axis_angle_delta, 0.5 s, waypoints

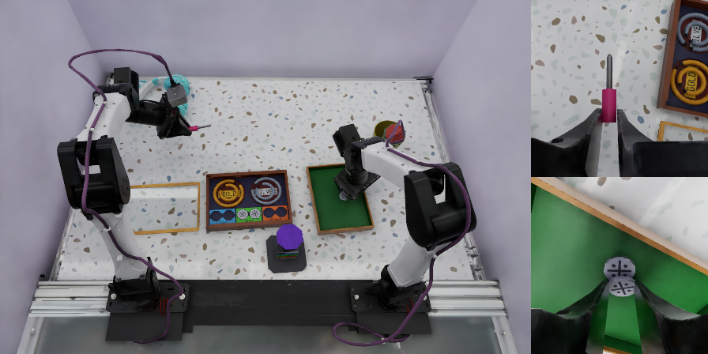R 290 -226 25, 17 -24 -96, -81 -58 0, 29. L 429 227 145, 23 -83 -51, -96 -27 2, 14. Camera -170 24 964, 48 -1 -88, 0 -100 1

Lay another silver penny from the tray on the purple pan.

right position: 0.3 0.1 3.1; rotation: 0.31 -0.95 -0.01 1.0; gripper: 0.0
left position: 0.0 0.0 0.0; rotation: -0.49 -0.81 -0.30 0.1; gripper: 0.0
